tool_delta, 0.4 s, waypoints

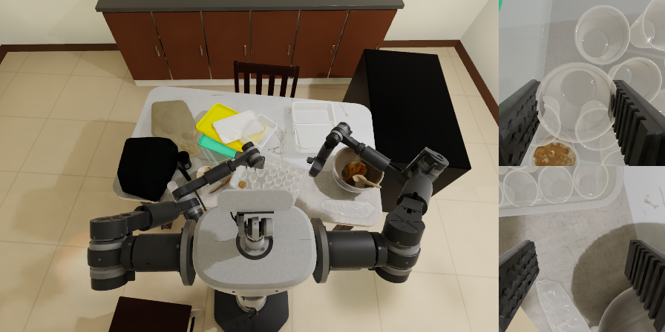R 323 1247 676, -7 100 4, 48 0 88, 57. L 9 1316 732, 6 98 19, 97 -1 -23, 41. Camera 1399, 0 87 49, 100 0 0

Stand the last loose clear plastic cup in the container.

R500501500500500500501 L498494524502500499498
